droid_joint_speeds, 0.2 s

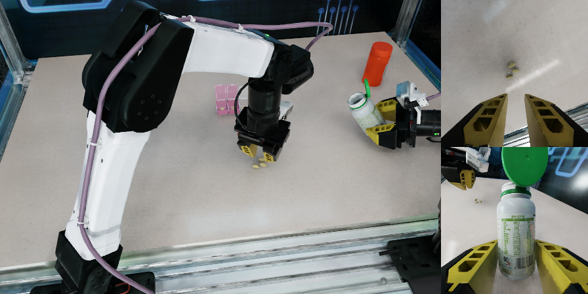R joints -29 108 42 -21 -75 -97, 307 -289 52, 47 84 -26, 88 -44 17, 49. L joints -54 116 89 -58 -2 -21, 237 -17 59, 7 -4 -100, -56 -83 -1, 26. Camera -294 136 620, 71 -9 -70, -14 -99 -1

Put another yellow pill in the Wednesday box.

[0.00, 0.00, 0.00, 0.00, 0.00, 0.00, 0.62, 0.12, 0.07, 0.07, -0.04, 0.09, 1.50, 0.72]
